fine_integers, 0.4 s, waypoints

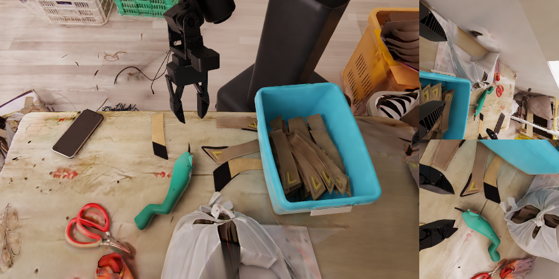R 397 8 128, 30 42 -86, 94 -28 19, 45. L 267 435 319, 75 -32 -57, -41 -91 -2, 94. Camera 609 315 723, -30 -34 -89, -75 67 0
39684,836,12760,-22683,-17854,-7707,4523,26693,43484,31919,25779,-5652,13542,9440

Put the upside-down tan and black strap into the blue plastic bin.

46134,-8410,5155,-25263,-13248,-6011,4544,26693,43484,31919,25779,-5652,13542,9440
